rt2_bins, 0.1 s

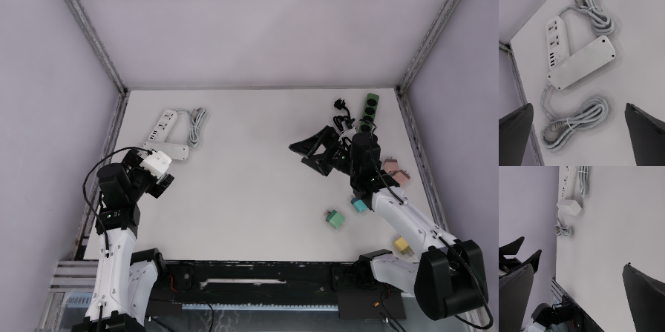R 310 -118 208, 68 66 -31, 6 -47 -88, 83. L 283 319 184, 90 -24 -35, -41 -75 -52, 83. Camera -152 10 945, 49 3 -87, 1 -100 -3

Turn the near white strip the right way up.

0 134 137 126 138 134 137 0 133 128 122 140 133 123 0
